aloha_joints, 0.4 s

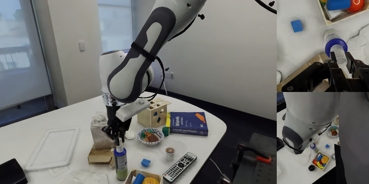R joints 8 34 6 -115 -7 148 18, 583 146 189, -2 0 -100, 1 100 0, 23. Camera 157 512 604, 61 -70 -36, -76 -65 -4
[0.141, 0.601, 0.099, -2.002, -0.124, 2.589, 0.320, 0.26]

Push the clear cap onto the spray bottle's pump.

[0.143, 0.615, 0.095, -2.009, -0.126, 2.624, 0.327, 0.00]
